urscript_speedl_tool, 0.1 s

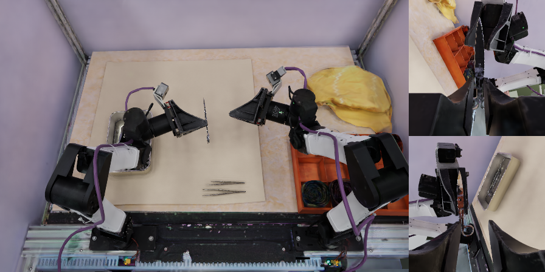R 67 753 487, -93 4 38, 20 89 42, 36. L -34 754 458, 93 -4 37, 10 -94 -34, 10. Camera 960, -3 88 48, 100 3 0

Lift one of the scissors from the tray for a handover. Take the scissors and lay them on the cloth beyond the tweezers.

speedl(in_tool([-0.007, -0.020, 0.069, 0.07, 0.03, 0.11]), a=5) # right
rq_move(153) # right
speedl(in_tool([-0.016, -0.002, 0.035, 0.03, 0.01, -0.02]), a=5) # left
rq_move(255) # left
